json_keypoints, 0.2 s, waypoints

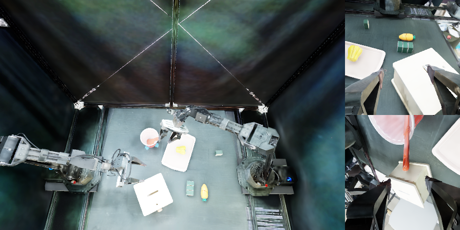R 142 33 180, -40 53 -75, 2 -81 -58, 49. L -21 126 195, -9 -93 -35, -99 4 15, 65. Camera -163 7 1121, 43 -1 -90, 1 -100 2
{"right": {"points": [189.5, -30.9, 269.6, 141.0, 60.7, 199.9, 142.5, 4.7, 159.5]}, "left": {"points": [-9.8, 237.8, 237.4, -62.8, 127.6, 201.9, 21.5, 124.2, 189.0]}}

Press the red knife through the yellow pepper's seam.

{"right": {"points": [226.7, -14.3, 241.8, 178.4, 79.6, 175.3, 164.6, 22.6, 140.1]}, "left": {"points": [-9.8, 237.6, 237.6, -62.9, 127.4, 202.2, 21.5, 124.0, 189.3]}}
